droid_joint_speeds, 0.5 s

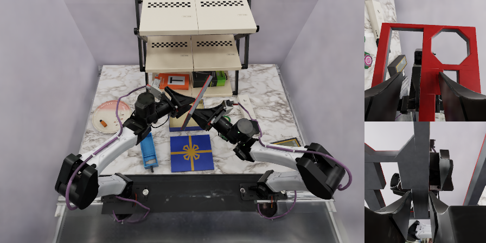R joints 45 73 26 59 -5 91, 243 3 280, 64 74 21, 14 16 -98, 23. L joints -32 70 45 20 21 -79, 290 19 278, 60 -79 -10, -8 -18 98, 52. Camera -179 54 929, 51 -1 -86, -1 -100 0

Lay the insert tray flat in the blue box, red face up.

[0.00, 0.00, 0.00, 0.00, 0.00, 0.00, 0.91, 0.00, 0.01, 0.01, 0.00, 0.01, 0.02, 0.37]
